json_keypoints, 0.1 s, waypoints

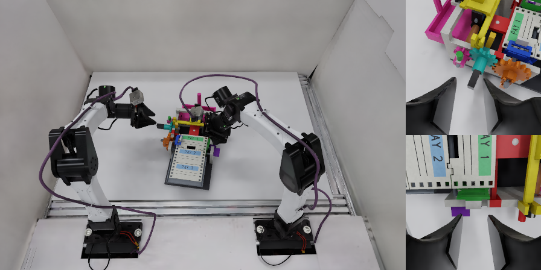R 313 -67 143, 7 49 -87, 99 -16 -1, 32. L 409 178 149, 20 -93 -31, -97 -22 3, 37. Camera -170 -14 946, 53 -1 -85, -1 -100 0
{"right": {"points": [304.6, -125.0, 247.2, 287.4, -62.5, 142.8, 339.0, -71.0, 142.4]}, "left": {"points": [384.7, 289.5, 187.0, 381.1, 171.8, 150.4, 436.9, 184.6, 148.4]}}

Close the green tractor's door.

{"right": {"points": [304.4, -124.5, 246.9, 287.1, -61.4, 142.9, 339.2, -70.0, 142.4]}, "left": {"points": [384.5, 287.1, 202.1, 378.8, 167.6, 171.9, 435.4, 178.7, 172.4]}}
